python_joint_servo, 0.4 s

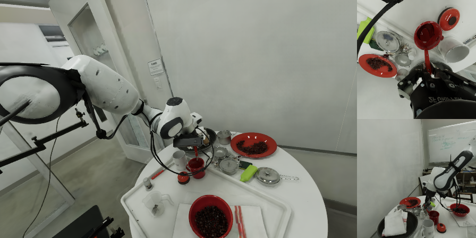R joints -12 40 14 -104 6 161 -38, 724 29 152, 31 17 -94, -51 86 -1, 17. Camera 293 -458 615, 56 74 -39, 70 -66 -25
arm.servo_j([-0.206, 0.706, 0.238, -1.812, 0.107, 2.809, -0.666])
arm.gripper.move(0.017)

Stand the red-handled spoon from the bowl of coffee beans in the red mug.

arm.servo_j([-0.225, 0.702, 0.256, -1.827, 0.109, 2.819, -0.673])
arm.gripper.move(0.000)
